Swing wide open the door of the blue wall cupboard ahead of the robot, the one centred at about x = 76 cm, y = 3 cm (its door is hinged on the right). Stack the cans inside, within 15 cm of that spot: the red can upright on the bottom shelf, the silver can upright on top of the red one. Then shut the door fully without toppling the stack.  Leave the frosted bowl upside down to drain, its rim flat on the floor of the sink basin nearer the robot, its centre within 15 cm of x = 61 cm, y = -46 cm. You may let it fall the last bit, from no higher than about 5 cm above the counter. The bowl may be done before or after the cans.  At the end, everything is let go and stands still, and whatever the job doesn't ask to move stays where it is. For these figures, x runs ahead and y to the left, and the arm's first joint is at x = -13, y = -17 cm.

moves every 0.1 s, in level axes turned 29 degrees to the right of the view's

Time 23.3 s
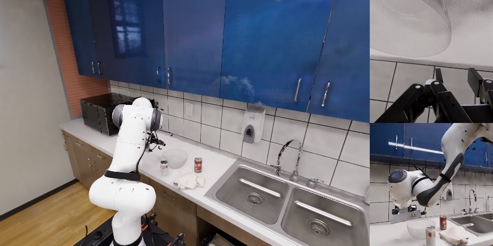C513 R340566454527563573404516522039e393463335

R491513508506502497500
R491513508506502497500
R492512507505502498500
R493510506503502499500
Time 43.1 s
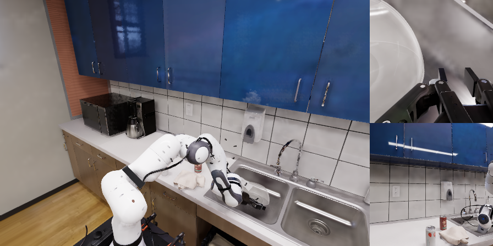C513 R533615436579545541557466426030e448494351

R491445479498515509500
R493427490501514509500
R493419494502513510500
R487420494505514512500
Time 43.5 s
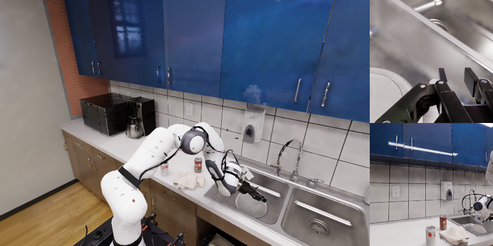C513 R533594432582550527544473415030e444478345

R480423494507514514500
R470430495510514515500
R463435497512514516500
R458441497514513517500
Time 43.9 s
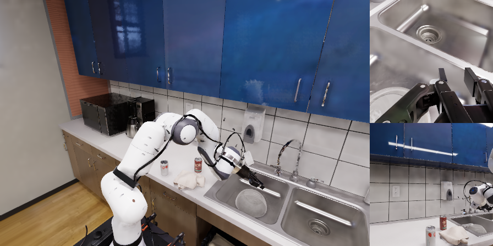C513 R528575431580556520533487407030e440465336

R456444497515513517500
R456446496516513516500
R457446496516514516500
R458445497517514515500
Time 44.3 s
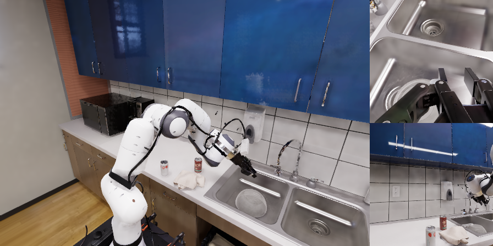C513 R514557431573565520517510402030e434453324

R458445498517515515500
R458444498518515515500
R457444499519515516500
R456444499519515516500
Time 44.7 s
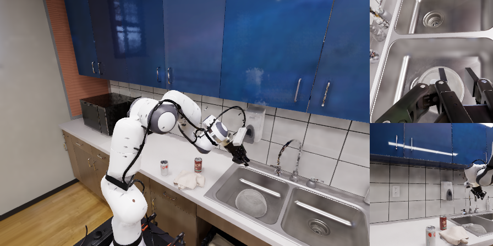C513 R502541430566572522500529404030e428446313

R454444500519515516500
R452444501520515516500
R450444502520515515500
R448444502520514515500
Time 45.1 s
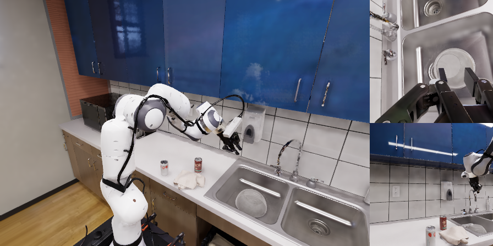C513 R488526429559576526480546413030e422441303

R447444502520514516500
R445443502521513516500
R443443503521513516500
R441443503521512516500
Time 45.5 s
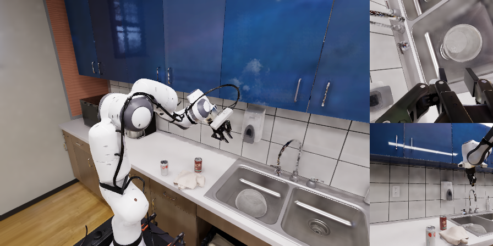C513 R474513429553578533463556426030e418439293

R439443503521512516500
R438443504521512516500
R437443504522512516500
R437443504522512516500
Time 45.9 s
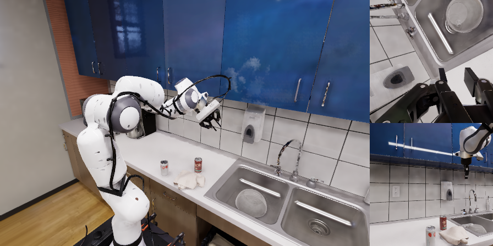C513 R454496429546577544443564448030e413438282

R437443504522512517500
R438443504521511517500
R438442505521511516500
R438442506521511516500
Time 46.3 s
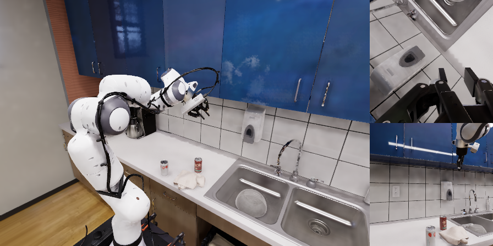C513 R436481428541573555428563470030e409438273

R437441507521511516500
R435440510520510517500
R434440512519509518500
R433440516517507518500
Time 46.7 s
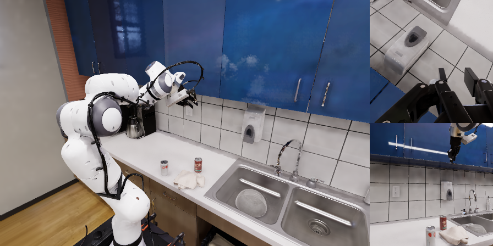C513 R417467428537567565417555491030e406439268

R433441518515505519500
R432443522513503519500
R431444525512501519500
R437451528510499518500
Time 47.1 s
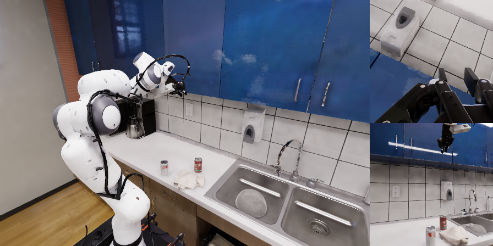C513 R401455429532563571410543502030e404440268

R443457530507497516500
R449462531506496515500
R461470527504496512500
R461470527503495512506
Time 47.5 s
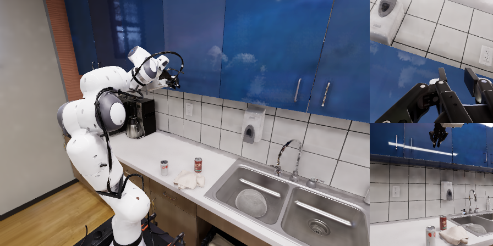C513 R386446434523560576405531505031e404439273

R458469527503494512506
R452466528504494513505
R460470525503494511500
R459470525503494512500
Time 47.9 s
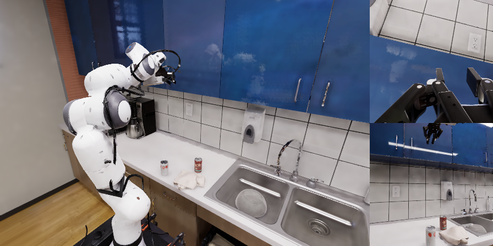C513 R376441437517559579403523503036e404439277

R459469526503494513500
R456467527503493513500
R461470525502494512500
R465471524502494511500
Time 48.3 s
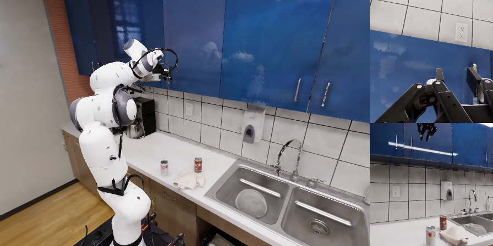C513 R366436440509558581401515501036e404439283

R470473523502494510500
R473474521502495509500
R476476520502495508500
R479477518502496507500
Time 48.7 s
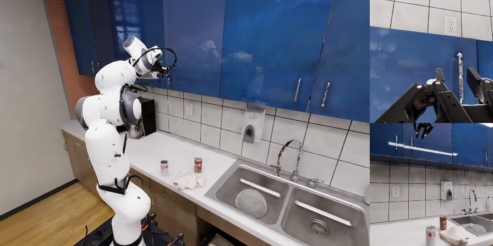C513 R359433443503557582400508498036e405439288

R483478517502496506500
R486479516502497505500
R488480516502497505500
R489481516502497504500
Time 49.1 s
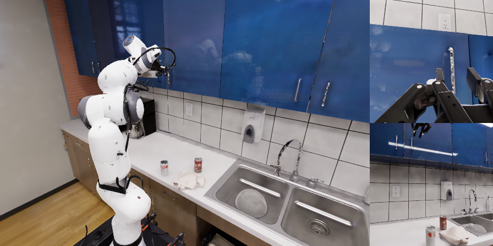C513 R355431445499556583400504497036e405439291

R489481515502497504500
R491482514502497504500
R494483513502497503500
R496484512501498503500
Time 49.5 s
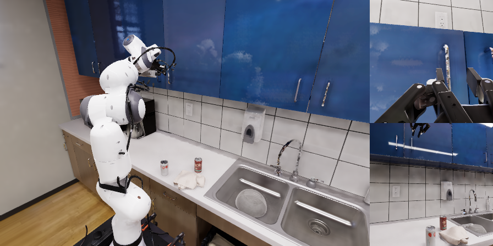C513 R353430445498556583400502496036e405439293

R497484512501498502500
R498485512501498502500
R498485512502498502500
R499486511502498502500
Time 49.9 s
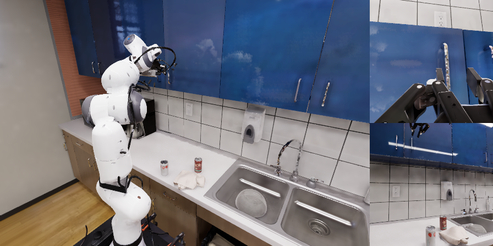C513 R352429447497556583400501496036e405440295

R499486507
R499487504
R499490500
R500495498
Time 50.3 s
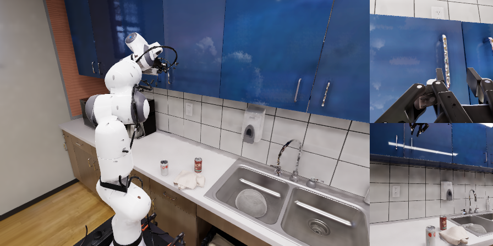C513 R352426449495555583400499495036e406440298

R501499498
R501501498
R502502498
R502502498
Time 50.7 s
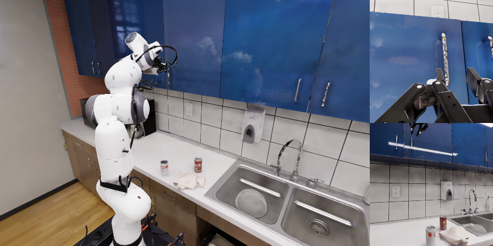C513 R352426449495555584400500494036e406440298

R502502498
R502502498
R502502498
R502502498
R502502498
R501501498
R501500498
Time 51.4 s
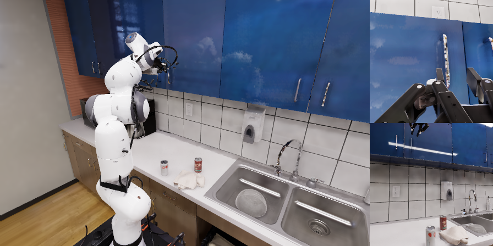C513 R352426449495555583400500494036e406440297

R500500498
hold
hold
hold
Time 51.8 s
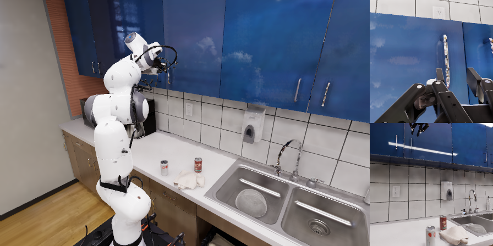C513 R352426448496555583400501494036e406440297

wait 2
R499508513499500501500
R498515526497500500500
R497519532497500500500
R496521542497500500500
R494521547497500501500
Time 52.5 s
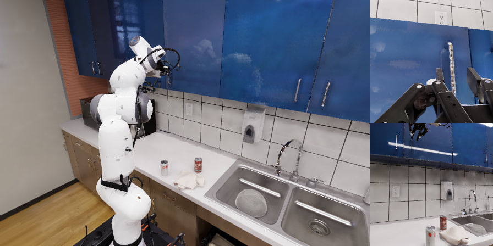C513 R353432453496557582400502494036e406441301

R492517544497500502500
R491512536498500502500
R491508529
R492504522
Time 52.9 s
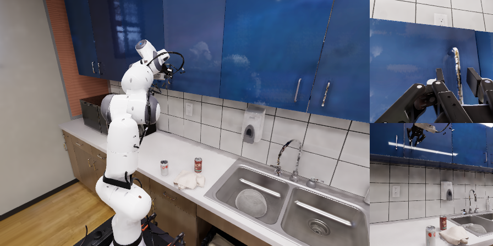C513 R353438463495560580400502493036e407444312

R493503519
R494501514
R494500511
R495499509500502501463
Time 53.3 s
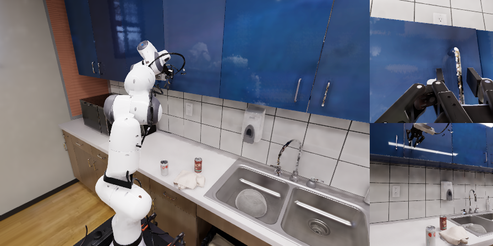C513 R352439466495560580400501493036e407446315

R495499508500502501463
R495499507500502501466
R495499508501502501475
R496500507501501501485
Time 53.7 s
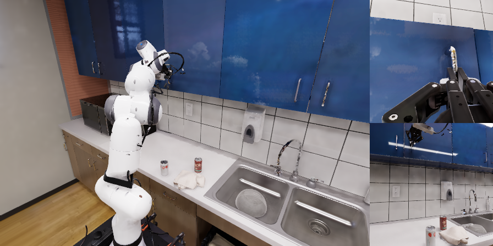C513 R351438466495560580400501493008e407446316

R500500507501501501492
R500500507501501501492
R500500507501501501492
R500500507
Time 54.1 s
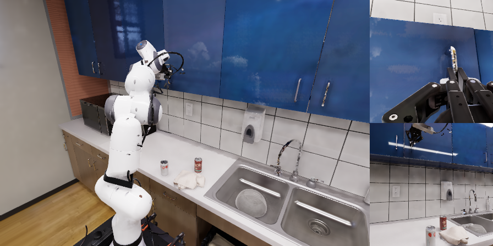C513 R351438466496560580400501494008e407446316

R500500507
R500500507
R500500507
R499500492501498501492
R499499477501497501492
R499499465501495501492
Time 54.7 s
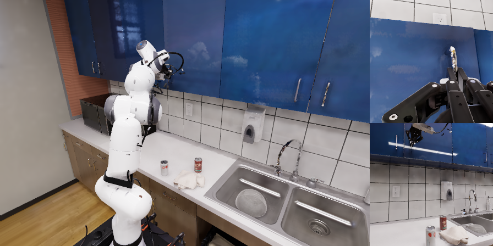C513 R351438465495560580400500493008e407445314

R501499451501494501492
R502499441501493500492
R504499438502494499492
R507499436502495499492
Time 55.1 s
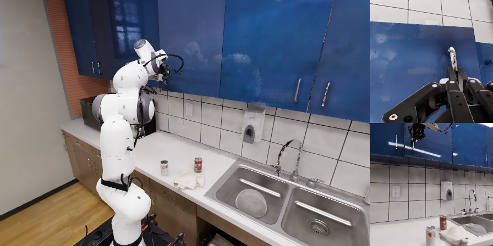C513 R351438455489561578401499487008e407441303

R510499435503495499492
R511499438503495499492
R514499438504494500492
R516498439504494500492
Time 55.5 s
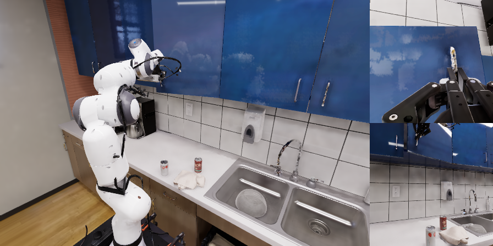C513 R353439439485562577402500481008e405439284

R517498442504494500492
R520498442504495500492
R523498442504495501492
R524498445504495501492
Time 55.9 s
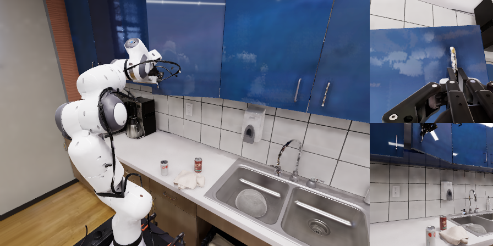C513 R356439427482562576403501477008e406439271

R527498445504494501492
R529498446503494501492
R530498448503494501492
R533498448503494502492
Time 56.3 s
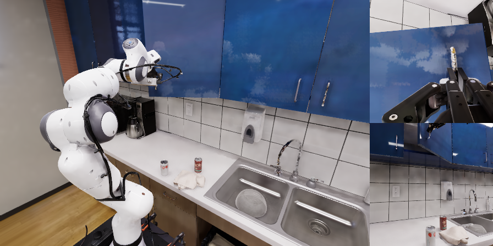C513 R362439412477561576404501470008e410442256

R536498448502494502492
R537498450502494502492
R540498451502494501492
R542498453503494501492
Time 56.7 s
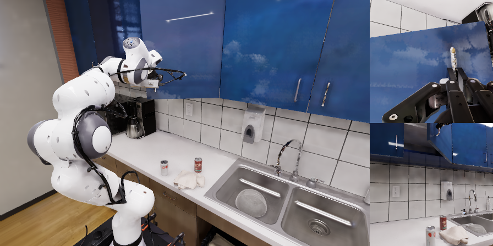C513 R370439400473562574406501465008e416446245

R542498456503495502492
R544498458503495502492
R545498460503494502492
R545498463503494502492
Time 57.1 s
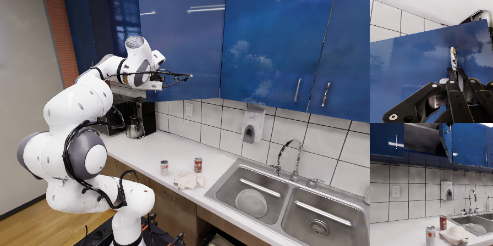C513 R380439389469562572408501460008e421452236

R547498465503494502492
R548498467503494502492
R547497469503495502492
R549497472504495502492
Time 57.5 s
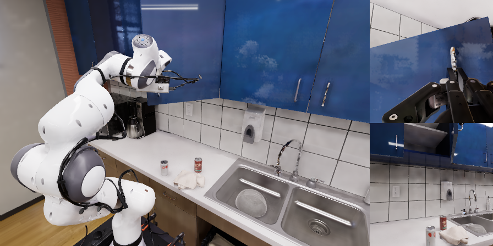C513 R392439380465562570411500455008e427457230

R550497474504495502492
R549497477504495502492
R550497479504494502492
R551497481504494501492
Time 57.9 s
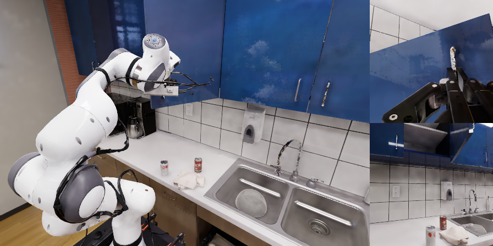C513 R404439372460561568414499449008e431462225

R550497483504495501492
R552497485503495501492
R553498487503495500492
R551498489502495500492
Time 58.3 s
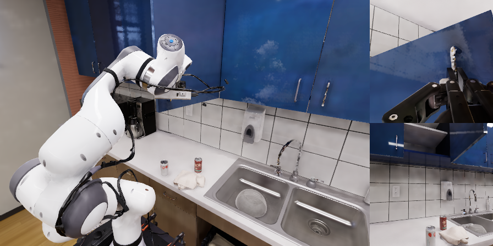C513 R418439367455560566417499445008e436465223

R552498492502495500492
R551498494502494500492
R549498495502495500492
R537498498502496500492
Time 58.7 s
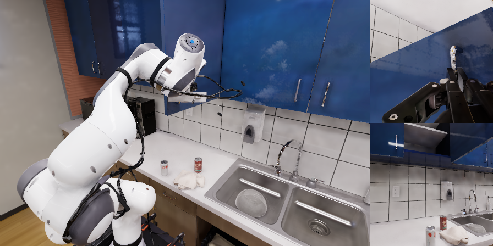C513 R431439364452559564420499441008e440467224

R532498500501497499492
R527498501501497499492
R524498502501497499492
R523498502501497499492
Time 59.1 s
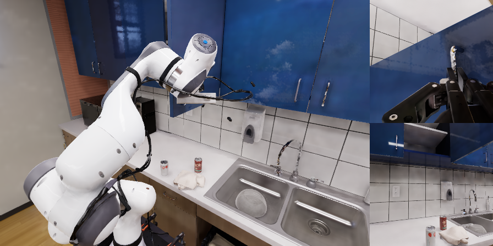C513 R438439364450559563421499438008e443467226

R521498502
R519498502
R518498503
R517498503501498499492
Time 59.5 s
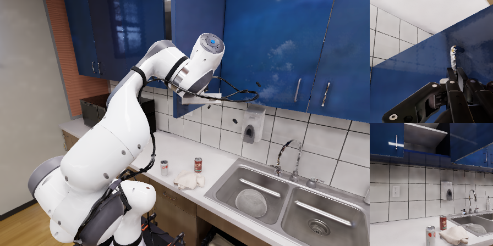C513 R442439363449559562422499437008e445466227

R516498503
R515498502
R512498503
R510498503
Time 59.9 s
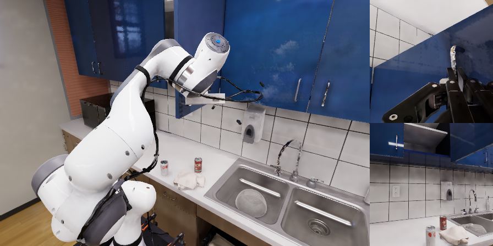C513 R444439363449560562423499436008e446466228

R508498503
R507498503
R506498503
R506498503
R505498503
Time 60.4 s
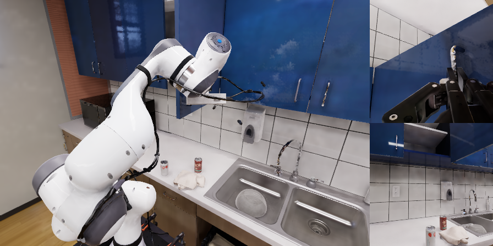C513 R445439363449560561423499436008e446466228

R504498503
R502498503
R501498502
R499498502
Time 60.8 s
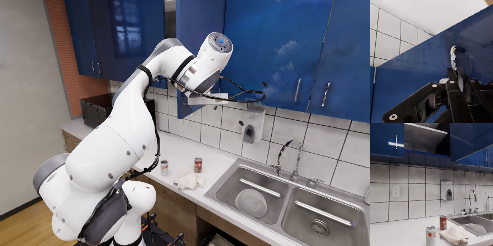C513 R447439363449560562423500436008e446465228

R499498502
R499498502
R499498502501500500518
R499498502501500500518
R499498502501500500517
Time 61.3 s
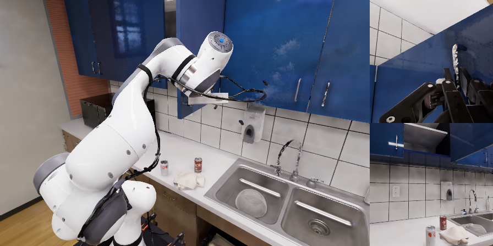C513 R447438364449559562423501436016e446465229

R497500501500500501509
R496502499
R496502498
R496502497
R496502497
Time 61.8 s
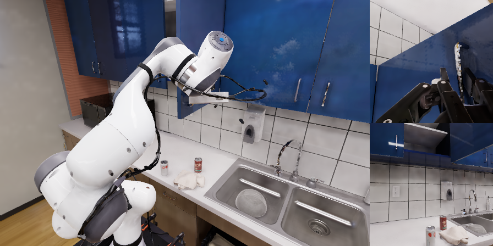C513 R447437365449559562423501436026e446464229

R496502497
R497502497
R498502497
R507494487
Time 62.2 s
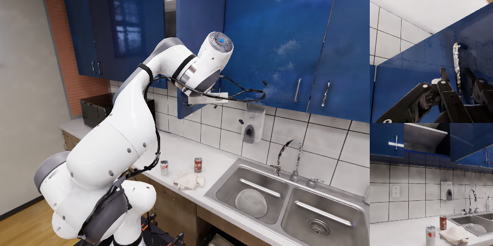C513 R446438365449559562423500436026e446465229

R515486477500500499500
R523479468
R522483471
R515493465498502494500
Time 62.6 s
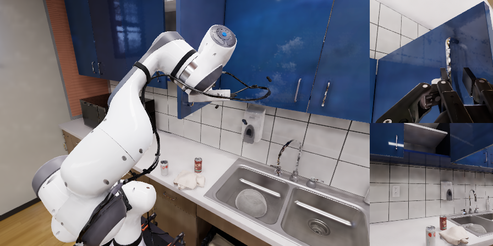C513 R450433359448557563423501436026e446466228

R506504461497503489500
R500511454497504485500
R499511461497504487500
R489516467498505485500
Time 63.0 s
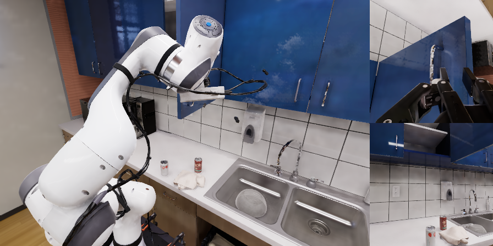C513 R450432348454561564423508437026e442469223

R479521473499506483500
R472525476499506481500
R466525486499506482500
R465523496500507483500
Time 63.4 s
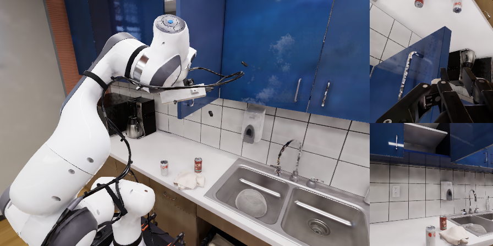C513 R439437341467568565423521440026e434474216

R464521506501508484500
R475516508501507488500
R475516510501508489500
R474515510502508489500
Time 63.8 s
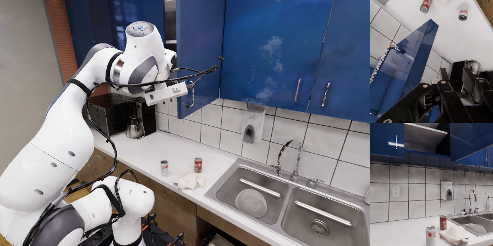C513 R428441343476570567424530442026e427476213

R469515512502508487500
R477513509502507489500
R478515511503507488500
R479518514503507487500
